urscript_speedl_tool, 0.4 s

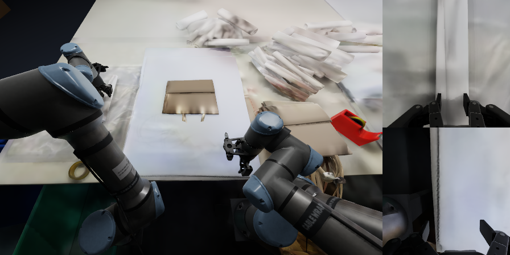R 224 652 158, 1 99 -14, -1 14 99, 88. L -530 701 593, 0 100 0, 100 0 1, 40. Camera 751, 1 88 47, 100 -1 0

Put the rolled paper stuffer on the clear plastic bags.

speedl(in_tool([0.000, 0.000, 0.000, 0.00, 0.00, 0.00]), a=5) # right
rq_move(0) # right
speedl(in_tool([0.000, 0.002, 0.004, 0.00, 0.00, 0.01]), a=5) # left
rq_move(255) # left
